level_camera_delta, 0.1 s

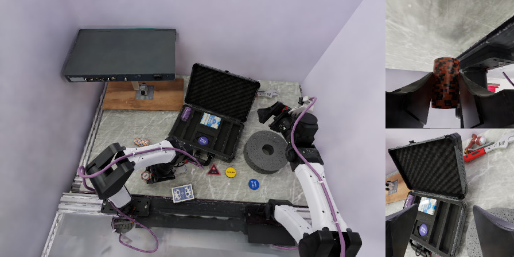R 317 696 422, -10 33 94, 87 48 -8, 87. L -172 884 215, -39 91 -13, 31 0 -95, 40. Camera 956, 2 89 46, 100 -2 0

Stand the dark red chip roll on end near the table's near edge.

R500500500 L507524503501500498486
